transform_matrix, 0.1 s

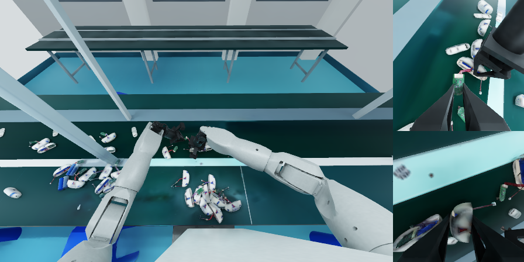R 555 78 36, 7 28 -96, 27 92 29, 38. L 600 151 79, 13 -65 -75, -96 -28 8, 17. Base. Head 0 54. Camera 160 59 791, 58 0 -81, 0 -100 0
right matrix: -0.961 0.267 0.072 0.555 0.276 0.918 0.285 0.078 0.010 0.293 -0.956 0.036; gripper: 0.038
left matrix: 0.264 -0.956 0.128 0.600 -0.707 -0.282 -0.649 0.151 0.656 0.080 -0.750 0.079; gripper: 0.017
base: 0.000 0.000 0.000
head: 0.000 0.950

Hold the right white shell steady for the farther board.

right matrix: -0.960 0.262 0.101 0.547 0.280 0.894 0.351 0.064 0.002 0.365 -0.931 0.053; gripper: 0.000
left matrix: 0.124 -0.984 0.125 0.589 -0.739 -0.175 -0.651 0.134 0.662 -0.012 -0.749 0.091; gripper: 0.015
base: 0.000 0.000 0.001
